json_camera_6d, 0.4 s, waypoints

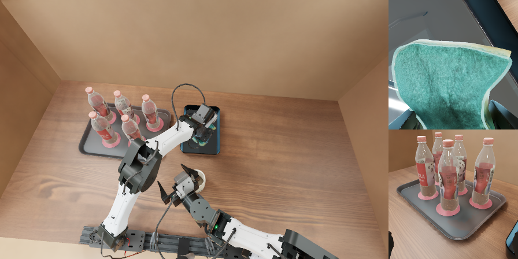R -79 162 704, -62 -63 47, 78 -54 31, 97. L 47 14 955, 24 12 96, 82 51 -27, 55. Camera 895, 2 -48 -88
{"right": {"position": [-0.079, 0.162, 0.704], "rotation": [-0.056, -0.558, -0.828, 0.784, -0.538, 0.310], "gripper": 0.097}, "left": {"position": [0.047, 0.014, 0.955], "rotation": [0.521, -0.853, -0.024, 0.819, 0.508, -0.268], "gripper": 0.055}}

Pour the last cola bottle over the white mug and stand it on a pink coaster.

{"right": {"position": [-0.079, 0.163, 0.704], "rotation": [-0.056, -0.558, -0.828, 0.784, -0.538, 0.310], "gripper": 0.098}, "left": {"position": [0.038, 0.034, 0.977], "rotation": [0.519, -0.854, 0.043, 0.833, 0.494, -0.251], "gripper": 0.030}}
